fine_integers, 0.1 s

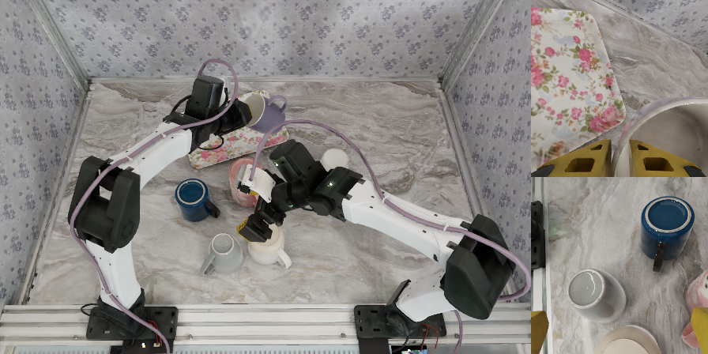R 200 37 185, 6 74 -67, 97 -21 -15, 93. L 476 53 161, 61 -50 -61, -5 -80 60, 8. Camera -162 -1 958, 50 0 -87, 0 -100 0
19978,3746,18544,-19332,-14502,-7201,9300,47621,5283,16120,23610,2180,8323,848

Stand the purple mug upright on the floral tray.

17124,3445,15593,-19222,-18054,-5793,9300,49105,7027,14079,26614,796,8574,0
